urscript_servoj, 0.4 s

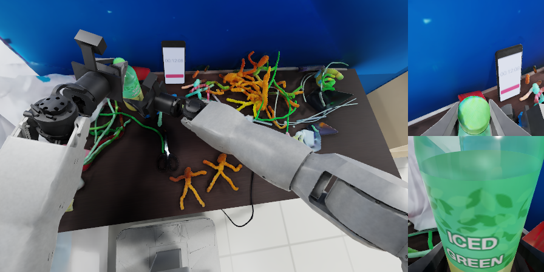R joints -34 -27 72 65 -44 21 20, 615 46 72, 48 86 -16, 88 -48 0, 61. L joints -2 6 -15 -103 2 31 9, 615 51 203, 85 -37 -37, -41 -91 -1, 29. Camera 272 -61 626, 31 -16 -94, -13 -98 13
servoj([-0.5924, -0.4783, 1.2533, 1.1308, -0.7729, 0.3578, 0.3473]) # right
rq_move(81) # right
servoj([-0.0398, 0.1132, -0.2580, -1.7954, 0.0269, 0.5354, 0.1485]) # left
rq_move(174) # left

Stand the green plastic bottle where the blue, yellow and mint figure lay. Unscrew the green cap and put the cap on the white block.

servoj([-0.4919, -0.4809, 1.2183, 1.2663, -0.7259, 0.3034, -0.0484]) # right
rq_move(194) # right
servoj([-0.0750, 0.0060, -0.2562, -1.8051, -0.0147, 0.5470, -0.0149]) # left
rq_move(255) # left
